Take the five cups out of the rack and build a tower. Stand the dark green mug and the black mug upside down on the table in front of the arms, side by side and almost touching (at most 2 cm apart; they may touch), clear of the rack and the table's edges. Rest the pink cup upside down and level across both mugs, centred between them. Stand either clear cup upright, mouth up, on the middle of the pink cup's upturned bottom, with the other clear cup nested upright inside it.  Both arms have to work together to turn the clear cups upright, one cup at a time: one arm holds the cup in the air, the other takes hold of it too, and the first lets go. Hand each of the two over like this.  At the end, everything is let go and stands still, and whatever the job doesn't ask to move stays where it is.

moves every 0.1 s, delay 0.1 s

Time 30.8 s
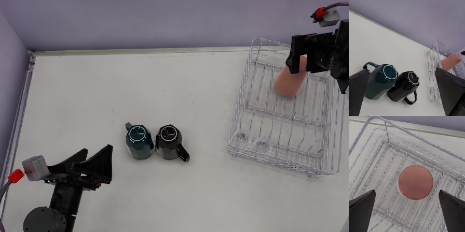C564 R592683386485560578598500518088 L454669313513496599577438487088

hold
hold
hold
hold
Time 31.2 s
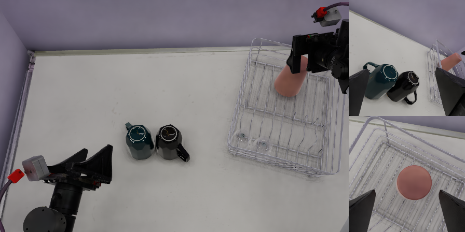C564 R593683386485560578598500519088 L454669313513496599577438487088

R501504505501499500500
R503508511
R505516517503499500500
R508521522503500500500
R507524520504500500500
R507525518505501499500
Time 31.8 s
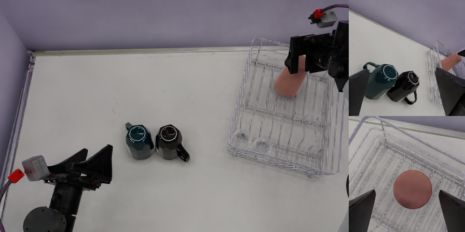C564 R594689389484561578598500520088 L454669313513496599577438487088

R504524513505500499500
R502527507504500499500
R502532501501500500500
R501535497498501500500
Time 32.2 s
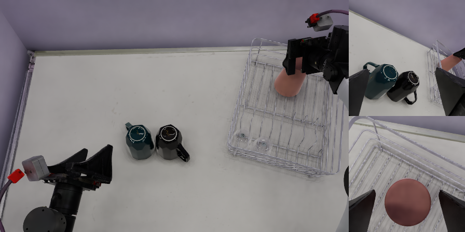C564 R594695393484559579598499520088 L454669313513496599577438487088

R501526497
R501516498
R501509499
R501507498
